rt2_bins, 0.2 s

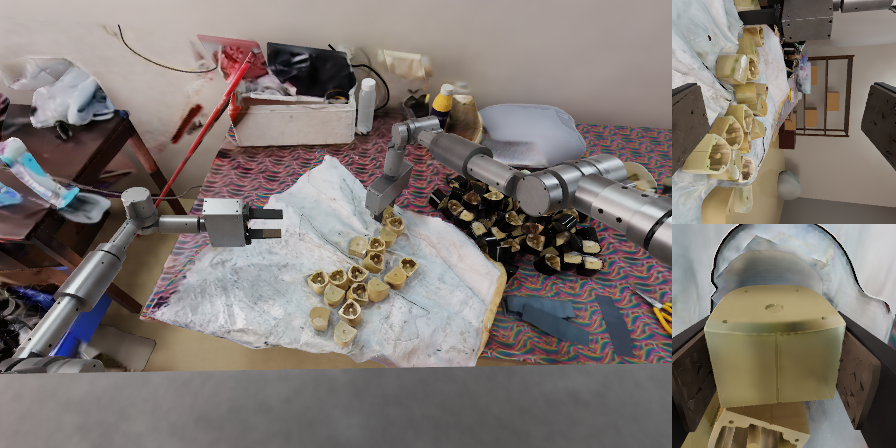R 680 -161 33, 1 0 -100, 74 -67 1, 46. L 556 134 153, 11 -98 -17, -4 -17 98, 78. Base. Camera 87 -3 800, 59 -1 -81, -2 -100 0

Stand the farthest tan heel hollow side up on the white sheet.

0 129 128 128 127 127 128 251 128 120 129 126 128 129 0 128 128 128
